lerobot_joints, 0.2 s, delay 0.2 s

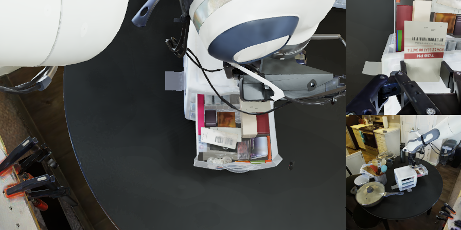R joints -8 22 2 -104 2 126 -69, 635 -60 193, -1 3 -100, -89 46 2, 50. Camera 344 -279 916, 16 30 -94, 88 -48 0
{"j1.pos": -7.9, "j2.pos": 21.9, "j3.pos": 2.2, "j4.pos": -104.2, "j5.pos": 1.6, "j6.pos": 125.5, "j7.pos": -68.8, "grip.pos": 56}

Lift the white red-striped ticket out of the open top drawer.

{"j1.pos": -6.8, "j2.pos": 23.8, "j3.pos": 2.4, "j4.pos": -102.7, "j5.pos": 1.1, "j6.pos": 126.4, "j7.pos": -66.3, "grip.pos": 45}
